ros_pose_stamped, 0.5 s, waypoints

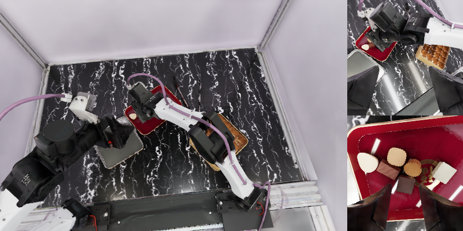R 401 45 32, 43 26 -86, 51 -86 -1, 49. L 234 105 330, 74 -54 -40, -41 -83 37, 87. Camera -19 -45 915, 41 -3 -91, -9 -100 -1
right_pose: {position: {x: 0.4010, y: 0.0452, z: 0.0316}, orientation: {x: -0.932, y: -0.253, z: -0.250, w: 0.073}}
right_gripper: {position: 0.0493}
left_pose: {position: {x: 0.2343, y: 0.1048, z: 0.3305}, orientation: {x: 0.832, y: -0.089, z: 0.474, w: 0.275}}
left_gripper: {position: 0.0868}

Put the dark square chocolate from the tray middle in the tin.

right_pose: {position: {x: 0.4025, y: 0.0458, z: 0.0293}, orientation: {x: -0.933, y: -0.248, z: -0.254, w: 0.064}}
right_gripper: {position: 0.0498}
left_pose: {position: {x: 0.2343, y: 0.1048, z: 0.3306}, orientation: {x: 0.831, y: -0.089, z: 0.475, w: 0.275}}
